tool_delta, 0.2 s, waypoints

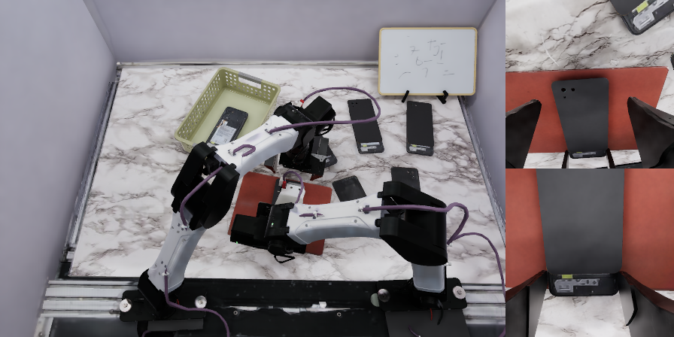R 49 912 316, 12 82 56, 98 1 -22, 76. L 88 871 478, 8 96 26, 97 -2 -24, 92. Camera 940, -2 87 49, 100 2 0

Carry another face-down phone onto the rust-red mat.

R509498497500505500486 L498498505501499499501
